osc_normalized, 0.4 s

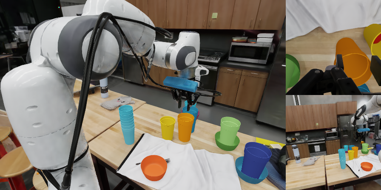R 548 -99 255, 3 1 -100, 12 99 2, 42. Camera -131 -300 660, 76 48 -43, 51 -86 -5

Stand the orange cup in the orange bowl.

[0.048, -0.019, 0.007, 0.004, -0.001, -0.006, 0.06]
